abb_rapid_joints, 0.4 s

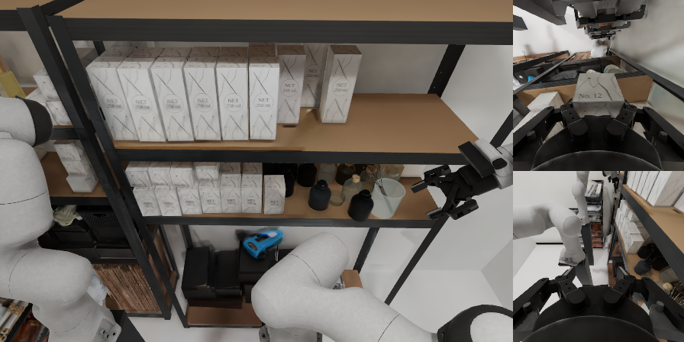R joints 41 -79 -70 -104 -21 56 -142, 180 -621 321, -1 77 -64, 100 0 -1, 85. L joints -8 23 60 -114 -45 130 -141, 451 750 163, 31 1 -95, 12 99 5, 76. Camera -326 -200 869, 75 1 -66, 1 -100 0
T_ROB_R: MoveAbsJ [41.1,-78.8,-70.0,-104.1,-21.0,56.2,-141.5], vmax, fine, tool0;
T_ROB_R: g_MoveTo 85.0;
T_ROB_L: MoveAbsJ [-7.6,23.1,60.4,-114.2,-45.0,129.9,-140.5], vmax, fine, tool0;
T_ROB_L: g_MoveTo 76.1;

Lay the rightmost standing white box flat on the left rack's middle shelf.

T_ROB_L: MoveAbsJ [-14.6,16.9,52.2,-130.5,-66.9,150.4,-137.3], vmax, fine, tool0;
T_ROB_L: g_MoveTo 55.0;
